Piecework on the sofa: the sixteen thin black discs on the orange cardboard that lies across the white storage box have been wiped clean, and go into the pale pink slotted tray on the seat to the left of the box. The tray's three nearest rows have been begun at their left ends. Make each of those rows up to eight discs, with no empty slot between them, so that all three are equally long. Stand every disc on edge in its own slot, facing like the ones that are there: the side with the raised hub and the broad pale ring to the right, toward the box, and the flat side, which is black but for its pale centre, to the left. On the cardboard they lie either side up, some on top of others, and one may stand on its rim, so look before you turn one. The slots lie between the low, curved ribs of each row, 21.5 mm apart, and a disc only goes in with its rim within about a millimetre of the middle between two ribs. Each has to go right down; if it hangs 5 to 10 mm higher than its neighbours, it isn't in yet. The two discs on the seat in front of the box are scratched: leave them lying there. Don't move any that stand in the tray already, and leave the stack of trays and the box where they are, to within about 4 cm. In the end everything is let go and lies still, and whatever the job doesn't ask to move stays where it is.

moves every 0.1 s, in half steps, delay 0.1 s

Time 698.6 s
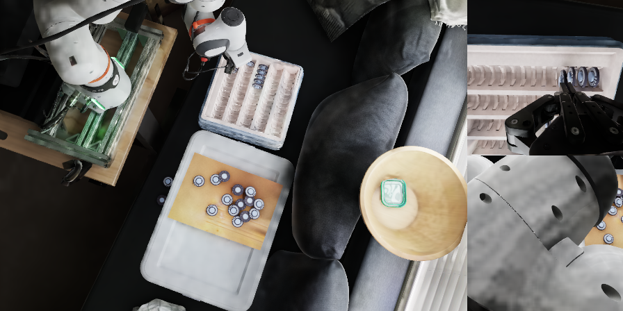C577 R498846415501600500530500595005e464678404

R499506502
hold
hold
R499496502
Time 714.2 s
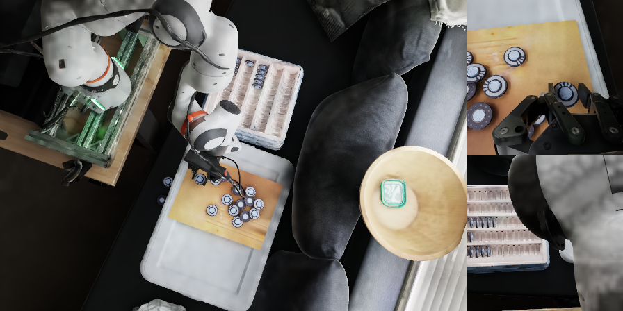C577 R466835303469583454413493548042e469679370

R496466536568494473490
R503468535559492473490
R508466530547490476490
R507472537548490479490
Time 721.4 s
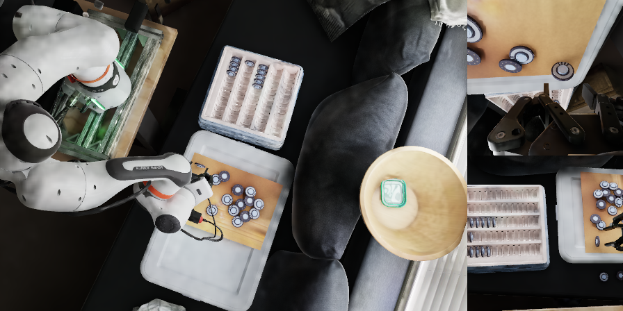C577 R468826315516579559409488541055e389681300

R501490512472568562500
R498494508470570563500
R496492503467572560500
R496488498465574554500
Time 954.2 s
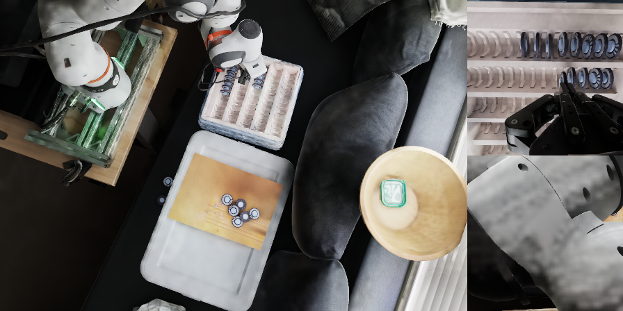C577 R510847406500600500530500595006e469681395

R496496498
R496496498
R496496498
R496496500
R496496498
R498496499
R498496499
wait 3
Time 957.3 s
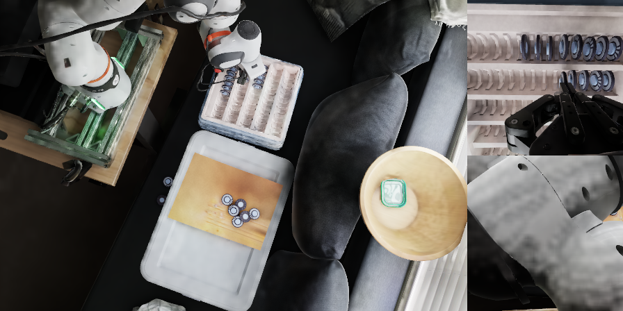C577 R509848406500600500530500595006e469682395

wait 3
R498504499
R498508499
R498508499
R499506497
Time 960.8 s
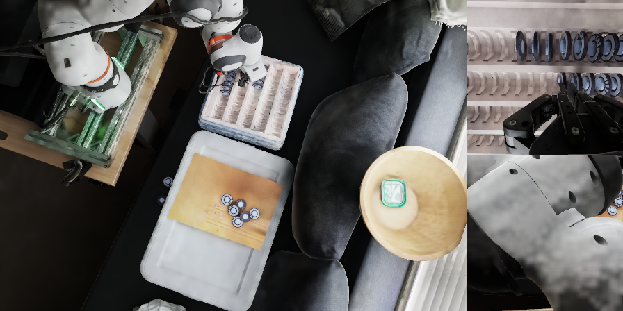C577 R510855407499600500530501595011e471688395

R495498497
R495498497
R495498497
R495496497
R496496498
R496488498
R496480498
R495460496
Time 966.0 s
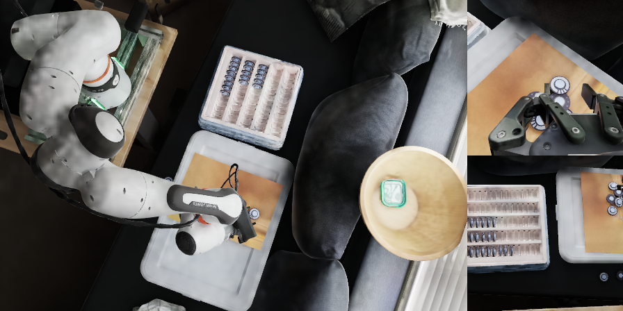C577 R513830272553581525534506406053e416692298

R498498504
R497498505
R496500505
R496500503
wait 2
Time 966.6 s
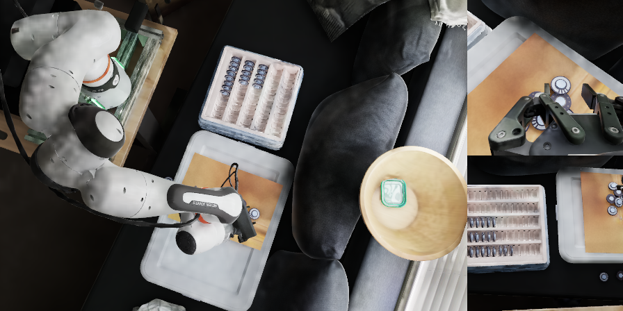C577 R512830272553581525534506406053e416692298

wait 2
R510512503498500499507
R519524507498500499507
R532540511496500498506
R544558514
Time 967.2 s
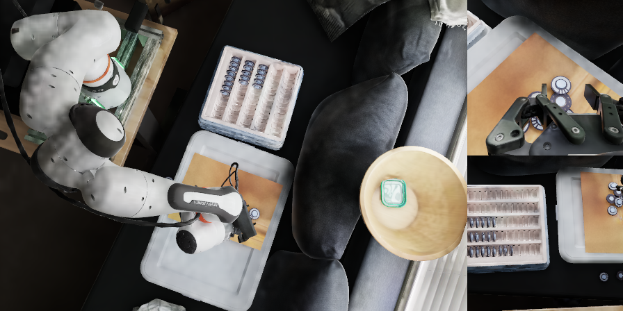C577 R513831273553582524534506406060e417692298

R544564510497500496500
R543568503497502496500
R532562493
R521554488
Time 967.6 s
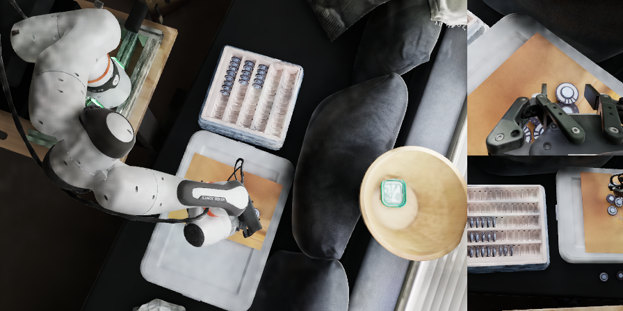C577 R517838276552582523535504406060e421697298

R514546485
R512540484
R513530486
R514522489
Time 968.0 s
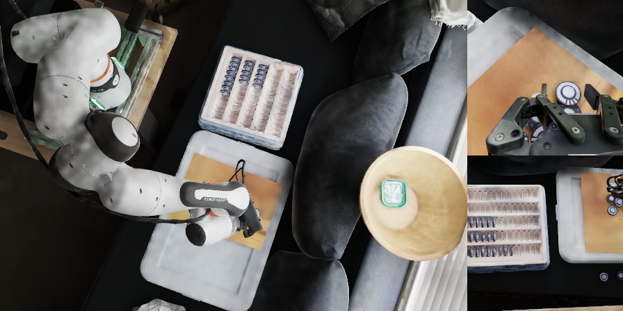C577 R517842276552582523534505406060e422701298

R514518489
R513516491
R515516492
R514516493
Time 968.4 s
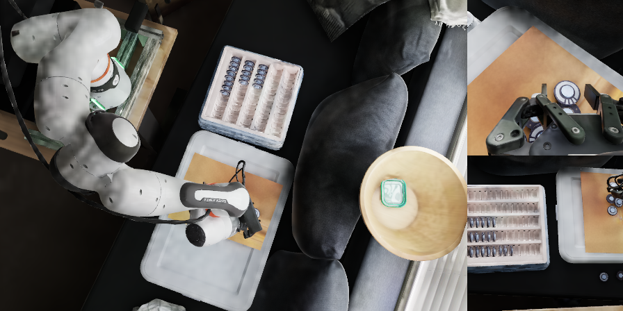C577 R517842275552582522533504406060e422702298

R512516494500498496460
R511512496499498497460
R505506498499498497460
R504500500499498497460
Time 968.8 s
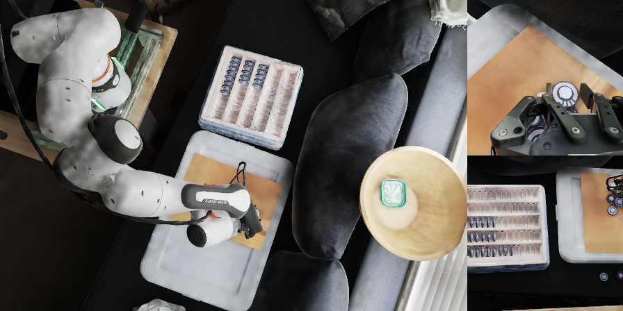C577 R518844274553582522533503406045e422704298

R502500505501498498460
R502500505501500498460
R500500504503500499460
R500500504
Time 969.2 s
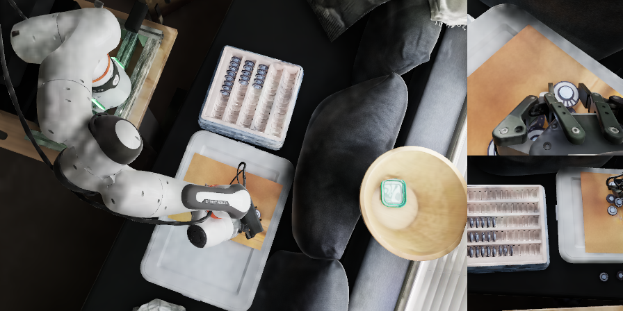C577 R519844274554581522534503406042e422704298

R500500504
R500500504
hold
R498484504496492498490
R496468503493486497490
R494444504487474496490
R489422504483466494490
R478414509478454494490
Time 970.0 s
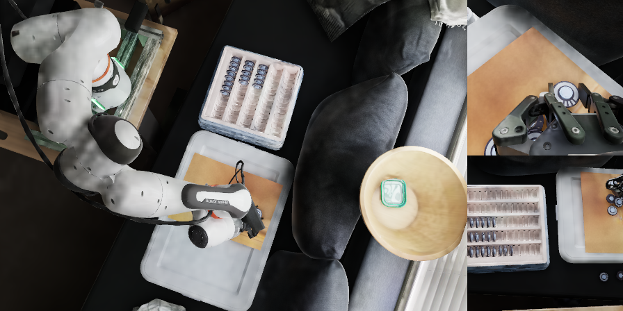C577 R520842275554581523541498409042e422704298

R464414516475444492490
R449434527469434490490
R440454538466426488490
R433470543465422485490
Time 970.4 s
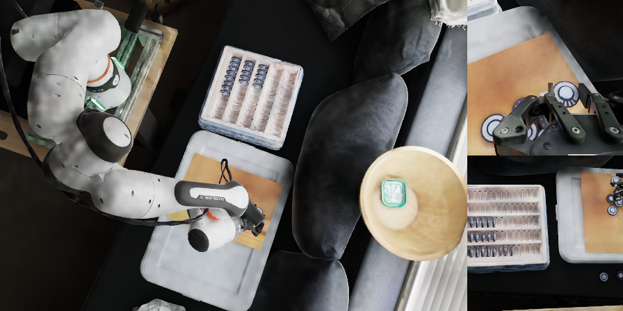C577 R519834276552581527564484425042e418698297

R433480548463418485490
R434480546464418483490e463456502
R437478543462418482490e467454504
R440474542462418482490
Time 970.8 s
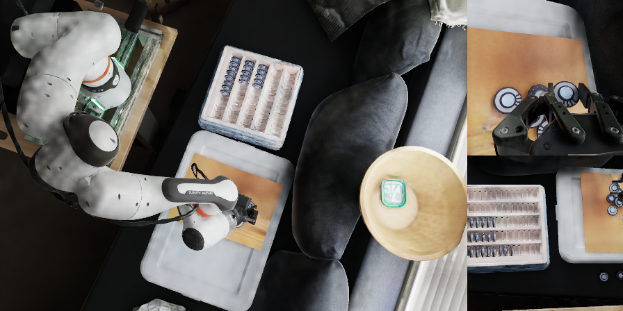C577 R511834283548581534587463466042e411696296

R441472540465418481490
R439470540466420479490
R437472539469420476490
R435474538469420476490
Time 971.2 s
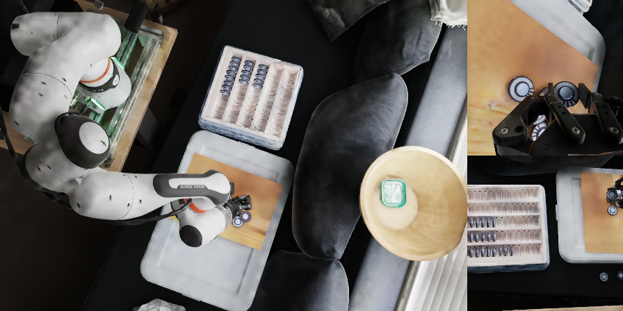C577 R505834289543582538586450510042e406695296

R435476538470418475490
R439478540470418475490
R441478540471420473490
R443480539472420471490
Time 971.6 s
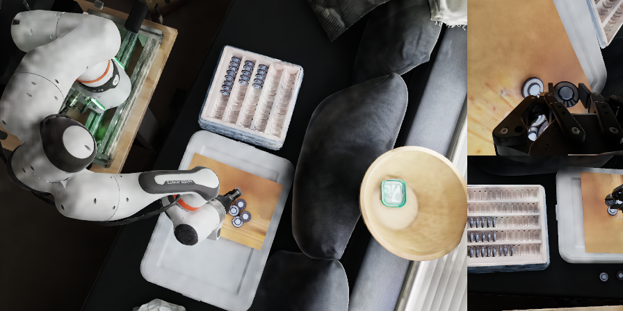C577 R497833294537582543566444550042e399695295

R445480540473420469490
R445482540476420466490
R447484541478420463490
R450486540481422462490
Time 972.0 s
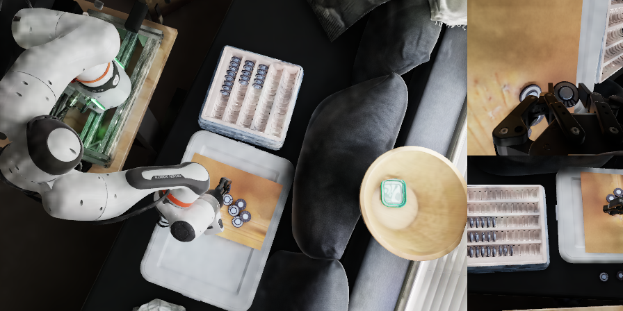C577 R491832299533582547534444575042e394695295

R450486540481422462490e446498505
R452486541481422460490e451496505
R452486541481422462490
R453486542481422460490
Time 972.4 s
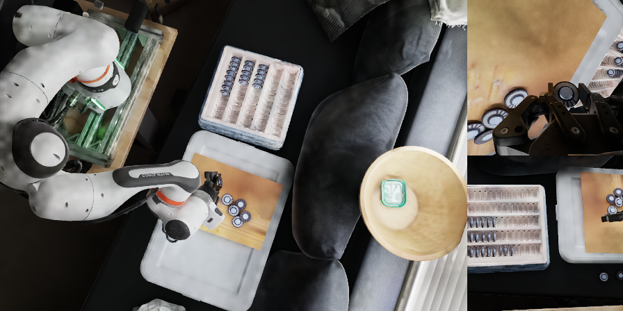C577 R483832305528580552485450585042e385697295

R452486541482422458490
R452486541484422455490
R452486541487424454490
R453486542488424452490
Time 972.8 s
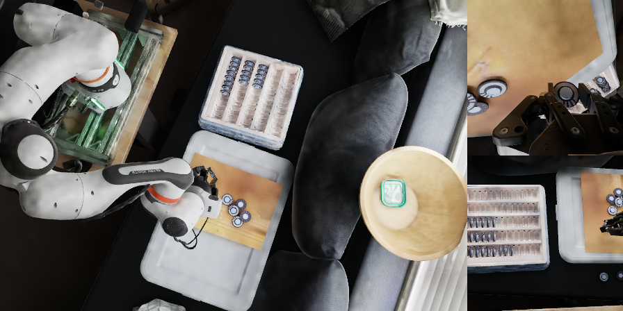C577 R477832310523579557443464574042e379700296

R453488542490424451490
R456490541489426453490
R459492540489428453490e456508512
R468500534491442463490
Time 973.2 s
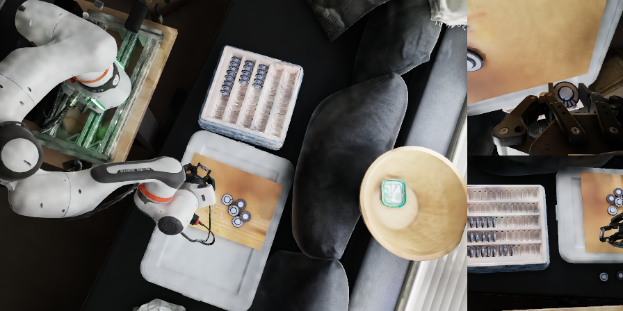C577 R471832315519577561416482551042e372703297

R473510529492454470490
R482520518495472482490
R488530512495486491490
R490532506497496496490
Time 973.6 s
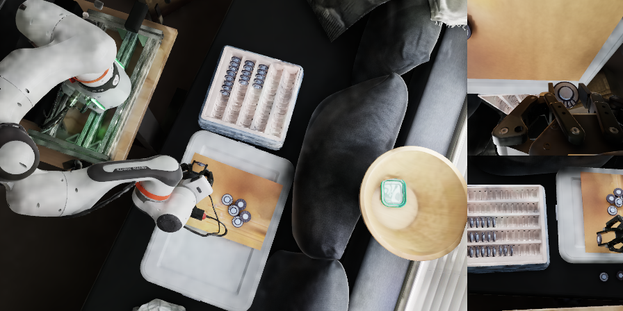C577 R468834318517576563405496532042e370706298

R493530501
R496520498
R497510496
R497504496
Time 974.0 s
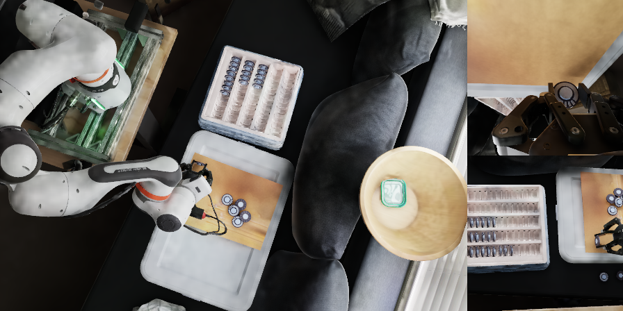C577 R468837319518575564405496531042e369709298

R495504496
R495502497
R495502497
R495502497
R496502500
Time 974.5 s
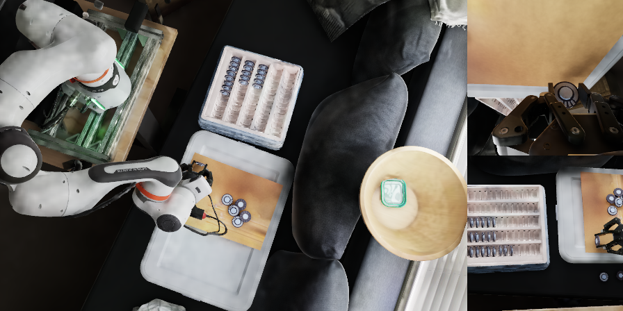C577 R468838318518576563405497531042e369709298

R493500501
R493498501
R493496501
R494496499
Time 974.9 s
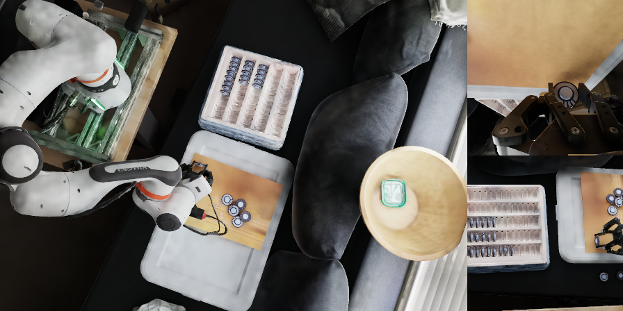C577 R468838318518576562405498531042e370709298

R496496500
hold
hold
hold
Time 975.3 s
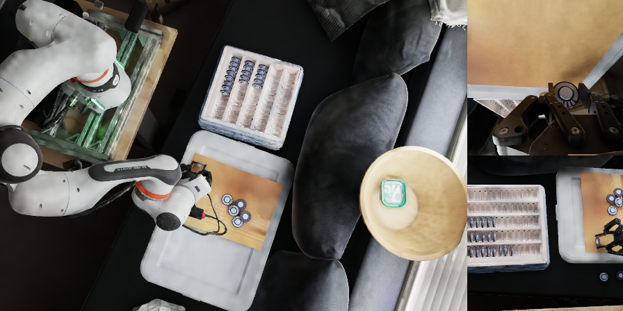C577 R467838318517577562405497530042e370707298

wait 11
R504506500
R505512498
R505518498
R506522496
R506520496
R506516496
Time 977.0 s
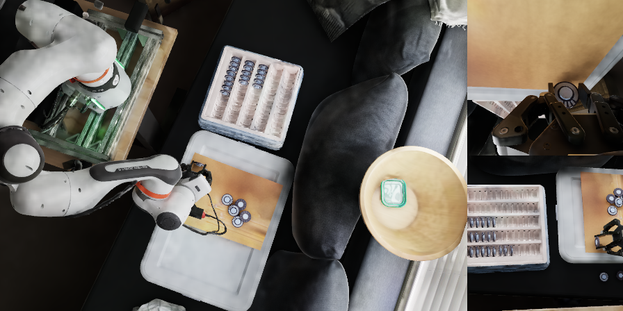C577 R467839319517577562405497530042e371708297

R506512496
R506508496
R506508496500500500514
R506508496500500500513
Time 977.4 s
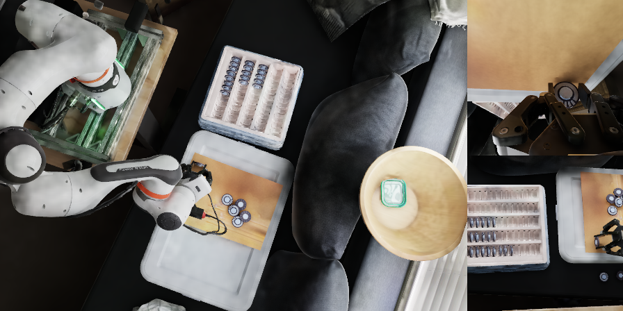C577 R467839319517577562405497530042e371708297

R506508496500500500513
R504508495500500500508
R501504498
hold
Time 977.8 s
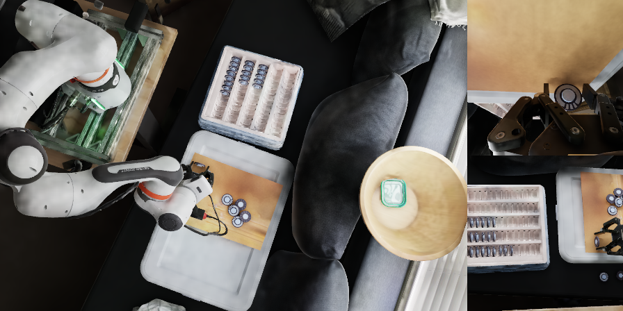C577 R468840318518577562405497531055e372709297

R496498500
R496498500
R496498500
R496498500
R496498500
R494478499
R493460497
R491430496
R488404492501502503500
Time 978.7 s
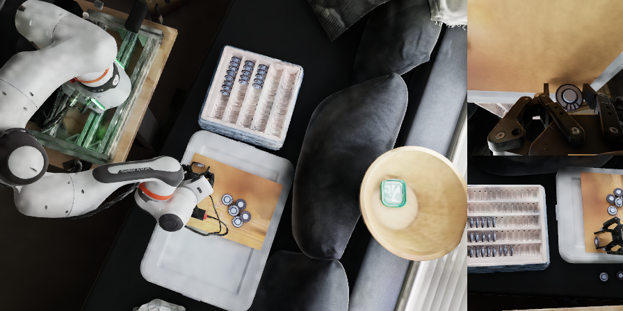C577 R468840318517577562405497530055e371709297

R485398495498510513500
R483402499497520521500
R484428506489536537500
R488450512486548549500e561370511
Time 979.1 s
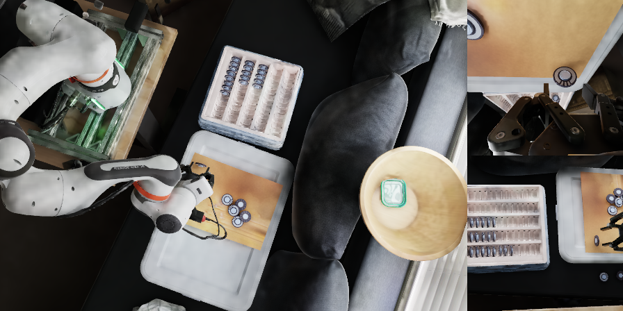C577 R468828315517579559408491538055e371699298

R494472513479560559500e597364511
R496486509474566563500
R494492504472570564500
R493492497468570562500
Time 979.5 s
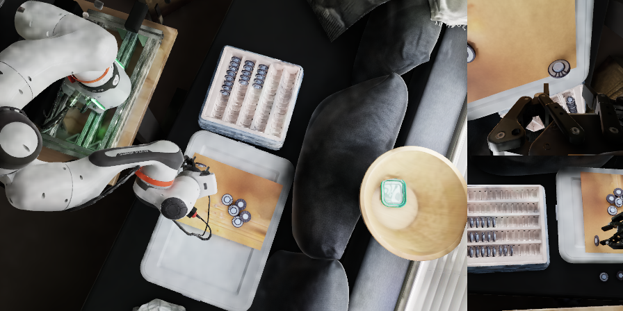C577 R470826317511586550426474562055e379688299

R491490491463572558500
R490486489462574553500
R490486489460574547477
R490484489457576544477e643402582
